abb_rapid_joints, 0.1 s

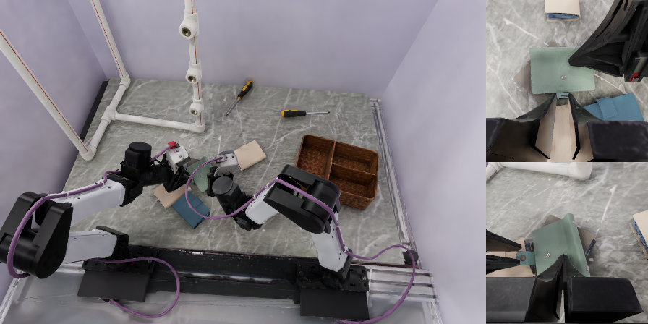R joints 63 116 43 55 32 25, 281 80 57, 84 48 -26, 42 -87 -26, 0. L joints -15 69 20 12 34 23, 260 146 77, 50 -72 -49, -83 -56 -1, 18. Camera -180 -46 910, 52 2 -85, 7 -100 2
T_ROB_R: MoveAbsJ [63.2,115.7,42.9,55.0,31.8,25.1], vmax, fine, tool0;
T_ROB_R: g_MoveTo 0.0;
T_ROB_L: MoveAbsJ [-15.5,68.6,19.9,12.4,34.3,23.3], vmax, fine, tool0;
T_ROB_L: g_MoveTo 18.3;

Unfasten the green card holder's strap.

T_ROB_L: MoveAbsJ [-15.3,68.4,20.1,12.1,33.7,22.4], vmax, fine, tool0;
T_ROB_L: g_MoveTo 32.0;
